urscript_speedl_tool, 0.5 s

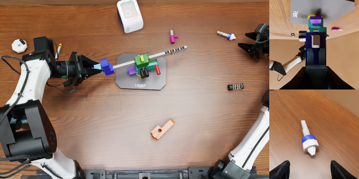R 468 852 501, -65 47 60, 61 -15 78, 51. L -133 747 326, 85 46 23, -26 -1 97, 21. Camera 896, 0 95 31, 100 0 0

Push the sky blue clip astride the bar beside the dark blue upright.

speedl(in_tool([0.000, 0.000, 0.000, 0.00, 0.00, 0.00]), a=5) # right
rq_move(120) # right
speedl(in_tool([0.012, 0.002, 0.004, 0.00, 0.00, 0.00]), a=5) # left
rq_move(255) # left
